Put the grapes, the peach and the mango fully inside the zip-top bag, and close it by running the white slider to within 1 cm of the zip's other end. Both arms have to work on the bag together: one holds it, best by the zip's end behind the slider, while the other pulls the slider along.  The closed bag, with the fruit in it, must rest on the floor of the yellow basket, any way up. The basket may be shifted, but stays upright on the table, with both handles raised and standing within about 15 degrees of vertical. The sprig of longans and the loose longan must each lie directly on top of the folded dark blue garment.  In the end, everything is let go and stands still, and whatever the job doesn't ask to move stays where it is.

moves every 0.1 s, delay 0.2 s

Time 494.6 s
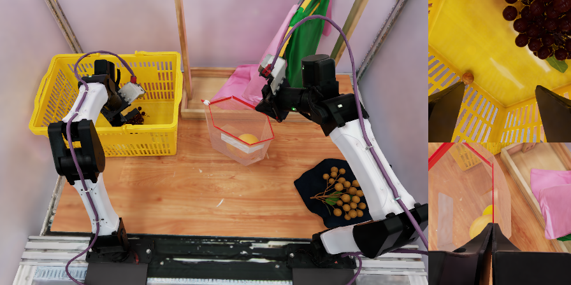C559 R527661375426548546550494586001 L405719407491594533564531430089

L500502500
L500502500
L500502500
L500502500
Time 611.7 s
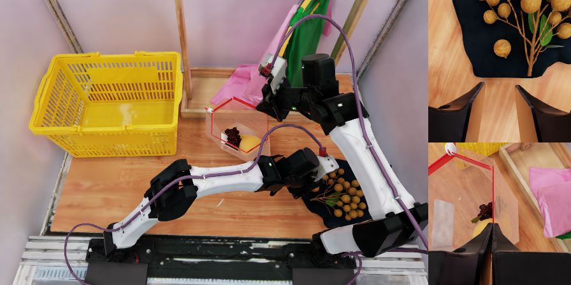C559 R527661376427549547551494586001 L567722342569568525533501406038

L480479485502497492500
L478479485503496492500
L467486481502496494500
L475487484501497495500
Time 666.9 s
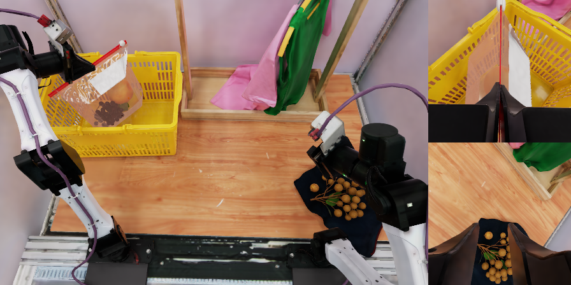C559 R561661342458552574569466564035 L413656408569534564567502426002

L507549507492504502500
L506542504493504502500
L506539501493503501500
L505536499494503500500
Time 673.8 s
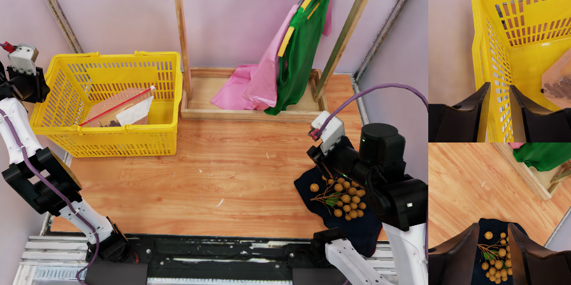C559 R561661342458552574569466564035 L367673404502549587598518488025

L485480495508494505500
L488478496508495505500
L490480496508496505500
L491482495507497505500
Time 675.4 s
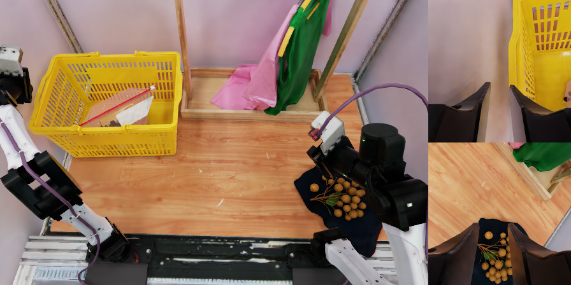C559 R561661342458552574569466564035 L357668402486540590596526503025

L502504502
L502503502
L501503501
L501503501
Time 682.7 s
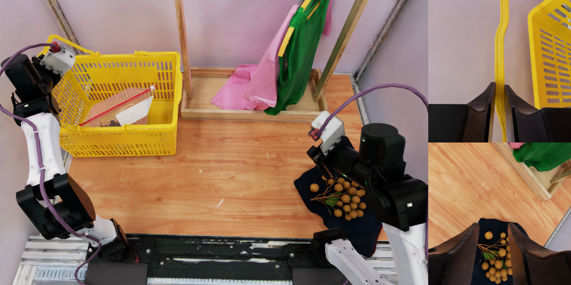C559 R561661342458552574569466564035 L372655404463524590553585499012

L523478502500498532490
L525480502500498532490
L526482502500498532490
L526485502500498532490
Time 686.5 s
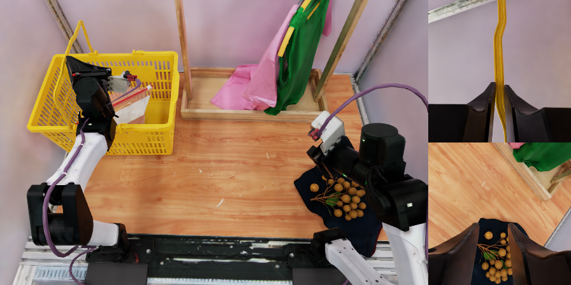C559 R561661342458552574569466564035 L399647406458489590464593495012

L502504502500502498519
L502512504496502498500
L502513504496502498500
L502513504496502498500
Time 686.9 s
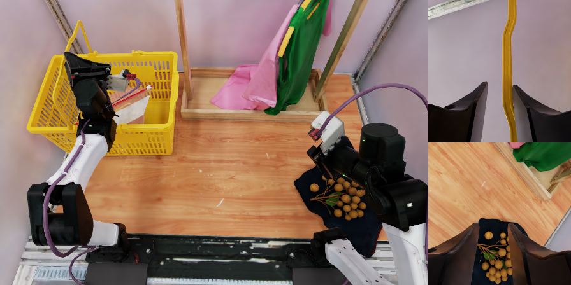C559 R561661342458552574569466564035 L399645405458485590463593499033

L502513504496502498500
L516512501496502498500
L529511499496502498500
L542513498496502496500
L548514498496502495500
L538511498497500496500
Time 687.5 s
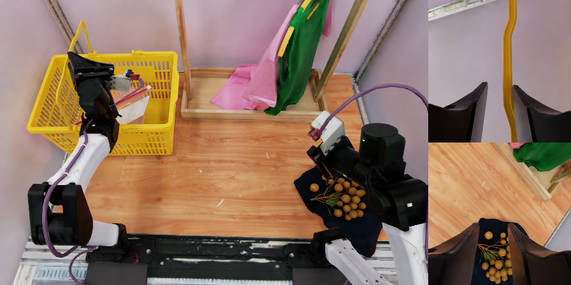C559 R561661342458552574569466564035 L406646406460486590464593499033

L536509499498500495500
L539509502499500494500
L545511505499501493500
L550512507499502492500
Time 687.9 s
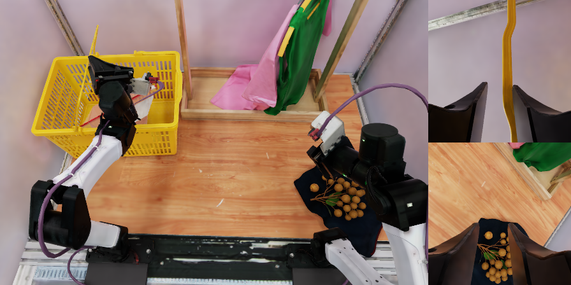C559 R561661342458552574569466564035 L416648404459489591467594497033

L546513508498501491500
L542514508498499491500
L542515508498499491500
L544516508497499491500
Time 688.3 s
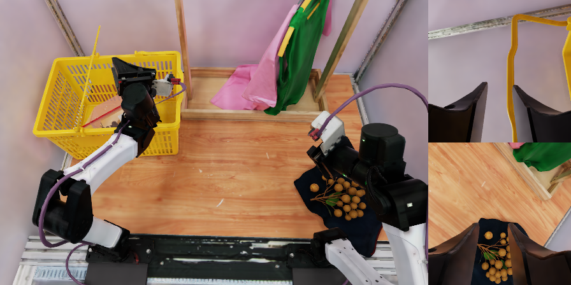C559 R561661342458552574569466564035 L432650405463490592473596500033

L545517507497499492500
L545516507497499492500
L545517507496499492500
L545518507496499492500
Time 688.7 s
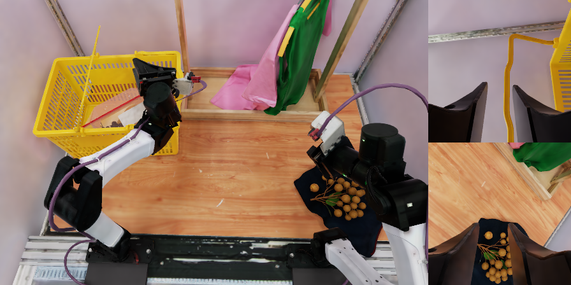C559 R561661342458552574569466564035 L448653407464492593481598501033

L546518507496500493500
L548521507495500494500
L548523507494500495500
L546529507494500495500
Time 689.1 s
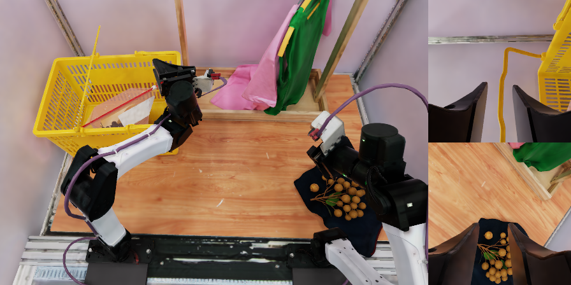C559 R561661342458552574569466564035 L460654408464493593490599503033

L544534506493500496500
L536535505493500498500
L526540504494500500500
L516541503494499501500
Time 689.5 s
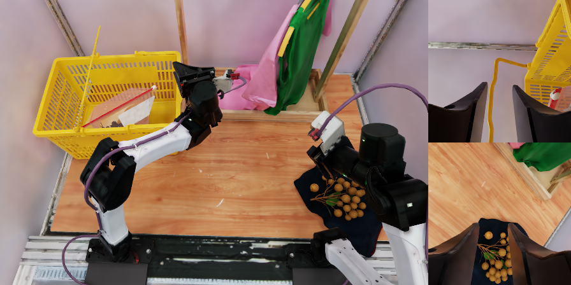C559 R561661342458552574569466564035 L474660410465497594498600503033

L510541502495499502500
L509541501495499502500
L509539500495500503500
L506538500495501504500
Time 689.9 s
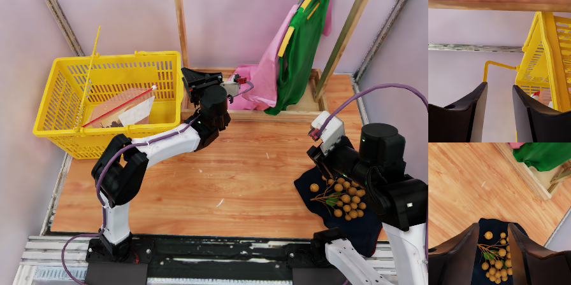C559 R561661342458552574569466564035 L477667410464497593500600503033

L504535500495501504500
L502533500494501504500
L501531501494501505500
L500531501494501505500
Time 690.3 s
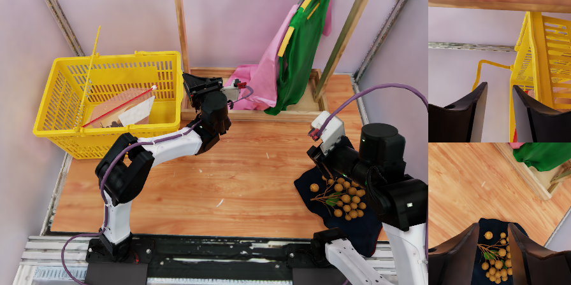C559 R561661342458552574569466564035 L477671410464497593501600503033

L500532501493500505500
L500530502493500505500
L501528503493501505500
L501527503493501506500
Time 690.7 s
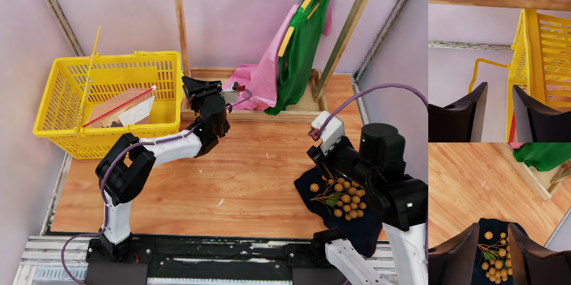C559 R561661342458552574569466564035 L477673409464497593501600504033

L503526503493501506500
L503524503493501506500
L503524503493501506500
L503524503493501506500
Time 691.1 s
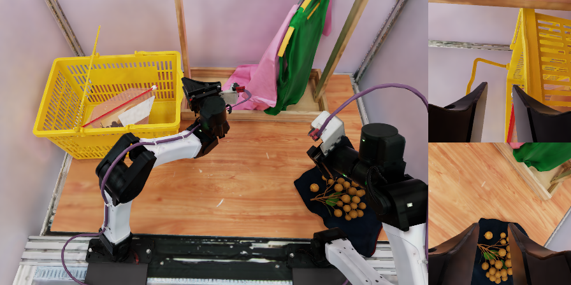C559 R561661342458552574569466564035 L476674409464497593502600504033

L503523503493501506500
L502517502494501505500
L501512501496500504500
L500511500496499503500
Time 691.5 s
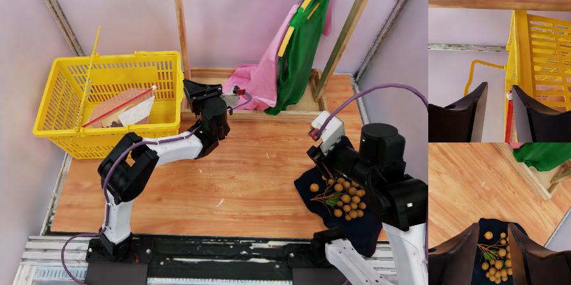C559 R561661342458552574569466564035 L477677410465498594500600502032

L499505500
L499497499
L499492499
L499491499502500498500
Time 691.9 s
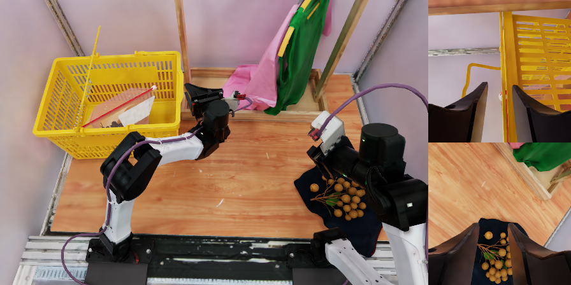C559 R561661342458552574569466564035 L478682410465502594495600496032

L499491499502500498500
L499492499
L499492499
L499492499
L499492499
L499492499
L499492499
L499493499
L499495500
L500498500
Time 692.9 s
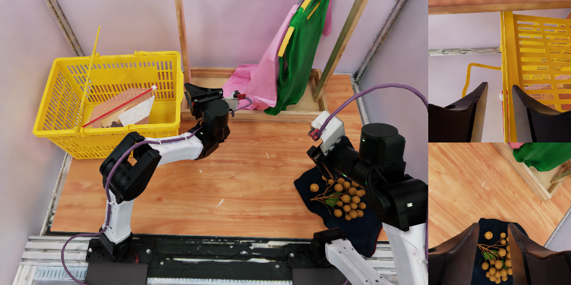C559 R561661342458552574569466564035 L477681410465502594496600497032

hold
hold
hold
L497504504500499500500
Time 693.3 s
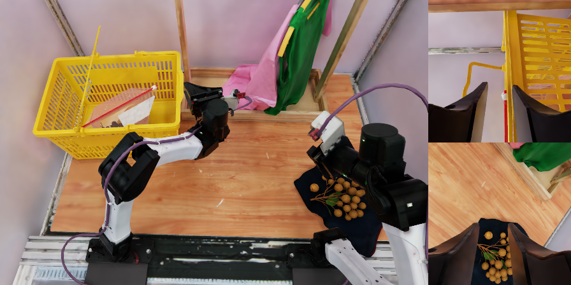C559 R561661342458552574569466564035 L477680410465501594497600498032

L495507506500498500500
L494508507
L492509508500497501500
L492511508
L493512507
L492513506498498502500
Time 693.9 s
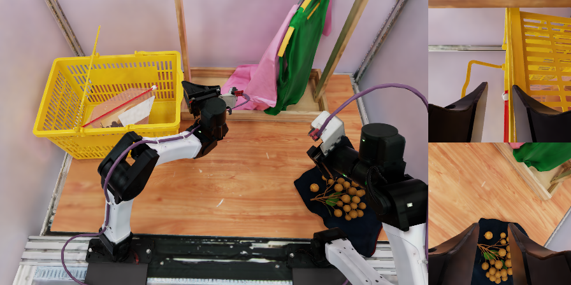C559 R561661342458552574569466564035 L475680411464500593499600499032

L492514505497499503500
L492515504497499503500
L494515503497500503500
L495515502497500504500
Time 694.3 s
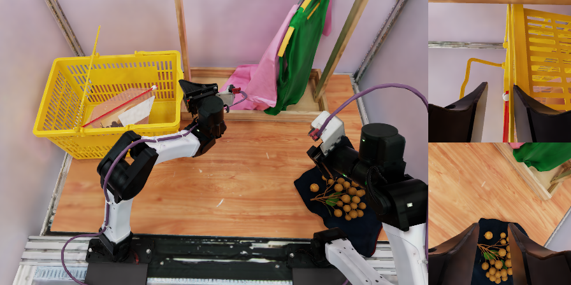C559 R561661342458552574569466564035 L473679411462499593500600501032

L495515502496499504500
L495515503496499504500
L495515503495499505500
L495515503495499505500
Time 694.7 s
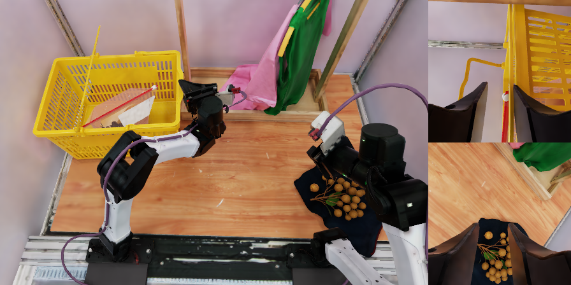C559 R561661342458552574569466564035 L473679411463499593501600502032

L495515502495499505500
L495515502496499504500
L496514502496499504500
L496514502496499503500
L496514502496499503500
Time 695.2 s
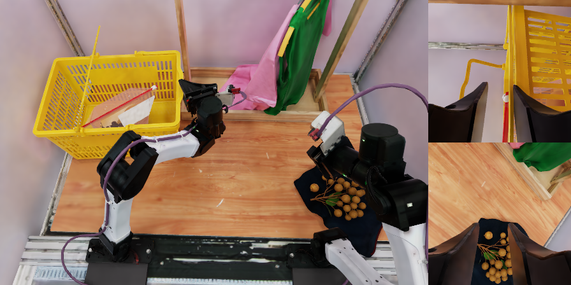C559 R561661342458552574569466564035 L473679412463498593500600502032

L496514501496499503500
L496514501496499503500
L496514501496498503500
L496514501496498503500
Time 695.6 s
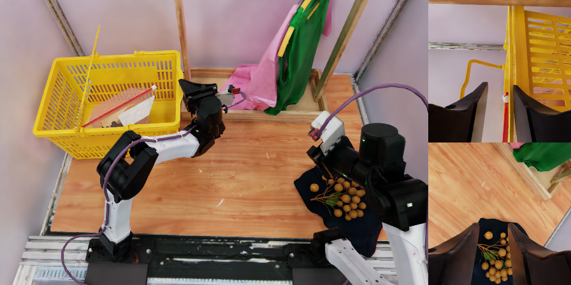C559 R561661342458552574569466564035 L473679412464498593500600502032

L497514502496498503469
L499514503496498503469
L500501502497499495480
L502485501499499486495
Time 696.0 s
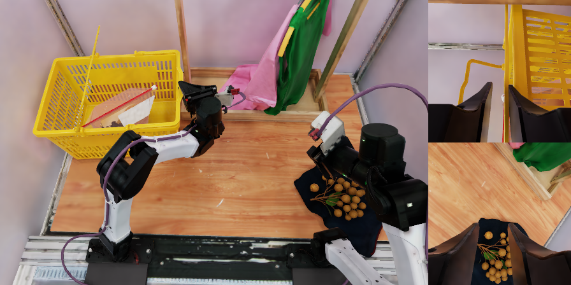C559 R561661342458552574569466564035 L472680412463499593499600500014

L500474500499500480495
L499465500500500476495
L495460499501500473495
L493459498501500472495
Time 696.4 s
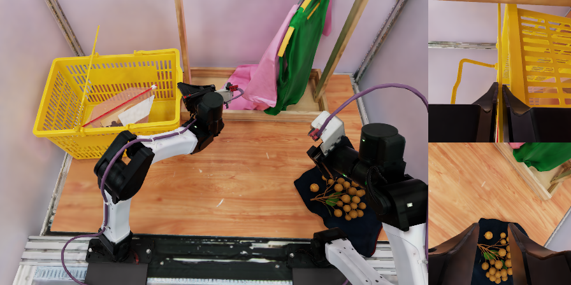C559 R561661342458552574569466564035 L472678413463506593511599498006

L490460498501500472495
L488461497500500472495
L485463496500500472495
L483464495500501473495
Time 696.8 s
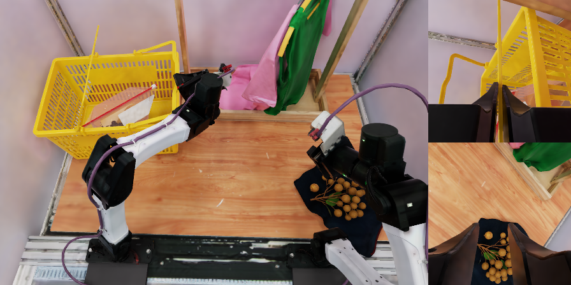C559 R561661342458552574569466564035 L470670413464513592534594500006

L481466494500501473495
L480468494500501473495
L478470494499501473495
L477472493499501474495
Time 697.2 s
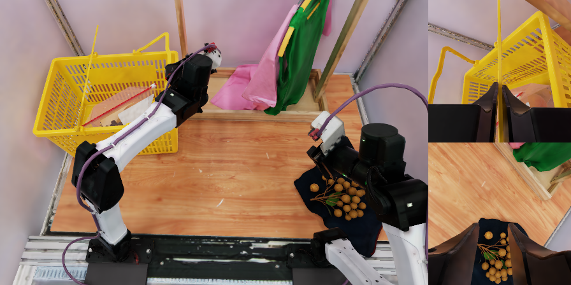C559 R561661342458552574569466564035 L464661414468520592558581502006

L476474493499502474495
L476476492499502474495
L475479492499502474495
L474481492499502474495
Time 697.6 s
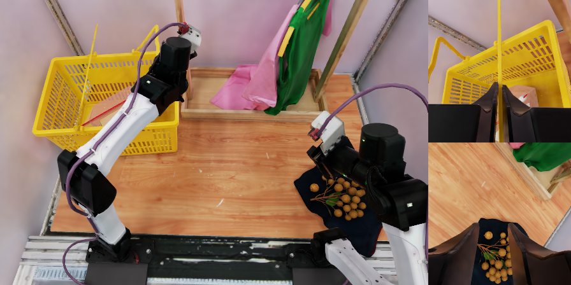C559 R561661342458552574569466564035 L457653414473527593578562505006

L474484492499503475495
L474486492499503475495
L476489492498503477495
L480492493498503480495
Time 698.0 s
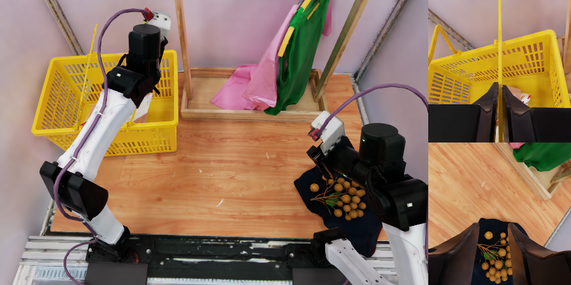C559 R561661342458552574569466564035 L447648413481531593592539506006

L485494493498503483495
L493496494498504489495
L496498494498504492495
L498498494498504493495
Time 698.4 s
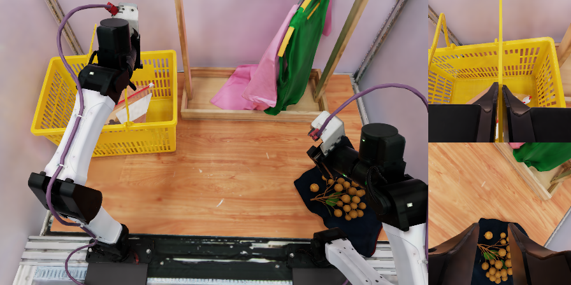C559 R561661342458552574569466564035 L439646413487534593598517507006

L497499494498504493496
L497499495498503493495
L497499495498503494495
L498499495498504494495
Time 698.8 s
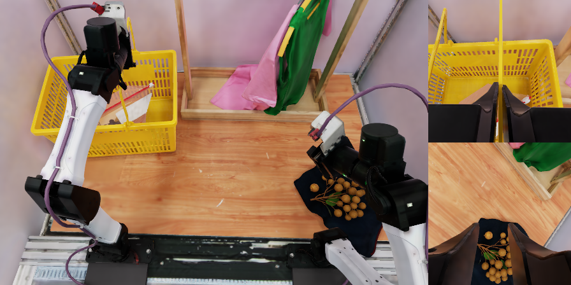C559 R561661342458552574569466564035 L435645413490534593599508508006

L499499495498504496495
L502499495498504498495
L505499495498503500495
L506499495498503501495
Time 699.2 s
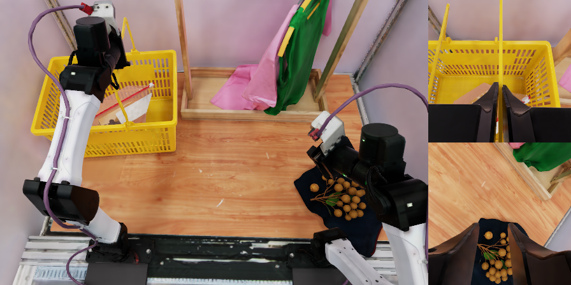C559 R561661342458552574569466564035 L433645412492535593600501508006

L506499495498503501496
L506499495498503501495
L506499496498503501496
L505499496498503501496
L505499496499503501495
L503499498
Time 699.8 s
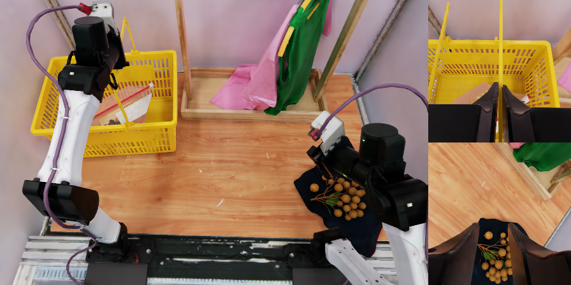C559 R561661342458552574569466564035 L433645412493536593600500507006

L502499500
L502499500
L502499500
L502499500
L502499500
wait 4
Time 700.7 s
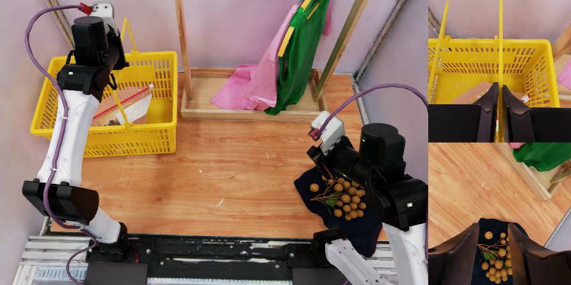C559 R561661342458552574569466564035 L433645411494537593600501506006

hold
hold
hold
L501499500501500500536
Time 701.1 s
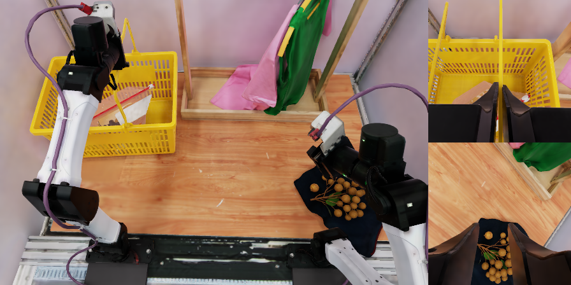C559 R561661342458552574569466564035 L433645411494537593600501506006

L501499500501500500536
L500498501501499499530
L497495503502497498500
L496494503503496498500
L496494503503496498500
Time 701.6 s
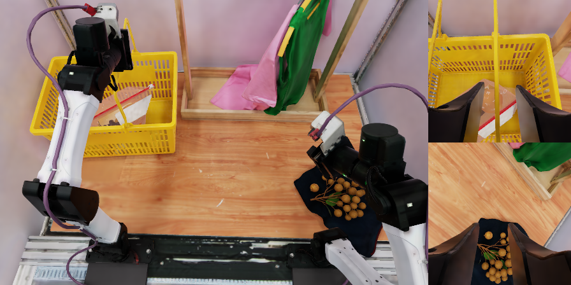C559 R561661342458552574569466564035 L434646410497539592600503502040

L497495503503497498500
L497481502503497498500
L497469500503498498500
L487465500501498499500
L477472501498499499500
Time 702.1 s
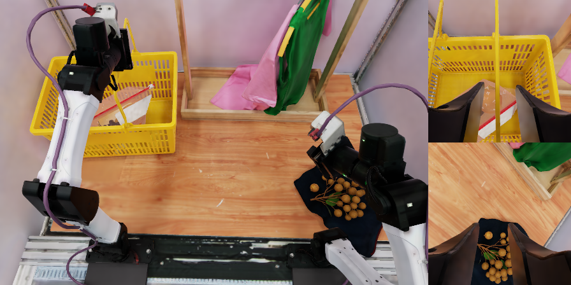C559 R561661342458552574569466564035 L434645410496538592600502503040

L465495502492499500500
L455513504487500500500
L464519503486502501500
L467518502487504501500
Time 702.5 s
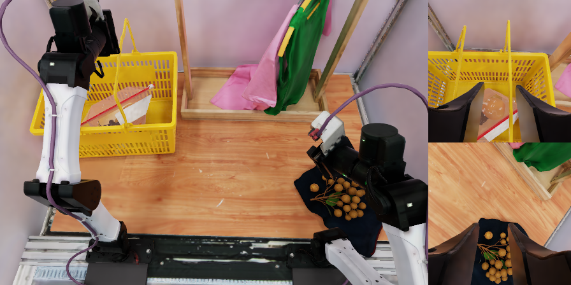C559 R561661342458552574569466564035 L425632411492535593600500508040

L468515501488505501500
L473512500491505500500
L477520500492504500500
L487530499491505500500
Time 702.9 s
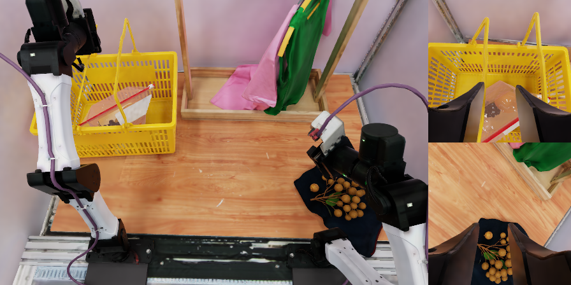C559 R561661342458552574569466564035 L413634412492542590600500509040

L494526500493505500500
L495520500496503501500
L497510499
L498508498502502502500
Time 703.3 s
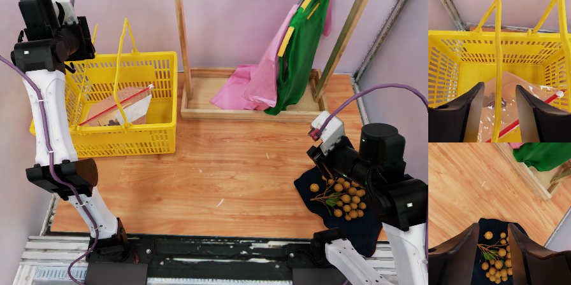C559 R561661342458552574569466564035 L410643412494551586600499507040

L498503499504502502500
L498499501505502502500
L497500502504502501500
L497501502504502501500
